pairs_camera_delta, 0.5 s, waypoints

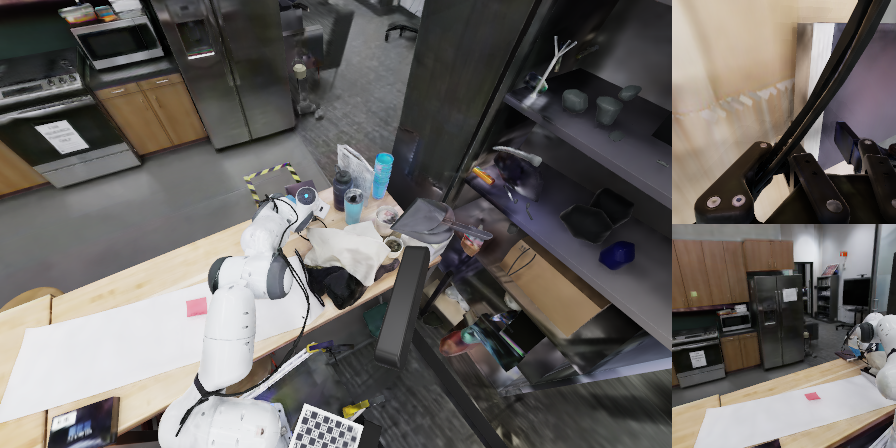R -119 -70 1368, -4 9 100, -27 -96 8, 35. Camera 1116, 0 -57 -82

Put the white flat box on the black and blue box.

position x=-10 y=-15 z=+16 rotation rx=+2.6 ry=-8.0 rz=-7.1
